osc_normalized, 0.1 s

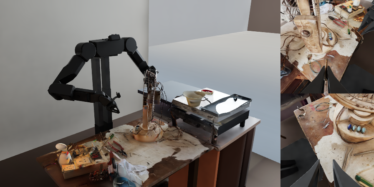R 325 -153 142, 30 61 -74, 87 -49 -6, 24. L 350 122 246, 47 -68 -56, -82 -57 1, 5. Camera 1717 -1164 904, -70 62 -34, 66 75 0

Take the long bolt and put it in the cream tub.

[0.002, -0.046, -0.050, -0.064, 0.058, -0.163, 0.51, 0.123, 0.097, 0.061, 0.014, 0.014, 0.148, 1.00]
